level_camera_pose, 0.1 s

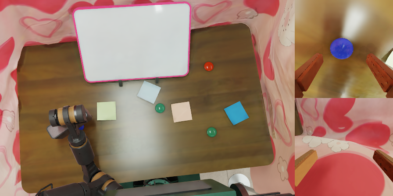R 392 621 232, -10 35 93, -8 -93 35, 72. L -269 1094 84, 0 100 0, 83 0 56, 55. Camera 1132, 0 98 17, 100 0 0
R598655308490535593492407535072 L433773271500600500583500556055

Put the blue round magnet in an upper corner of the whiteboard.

L433774271500600500583500556053
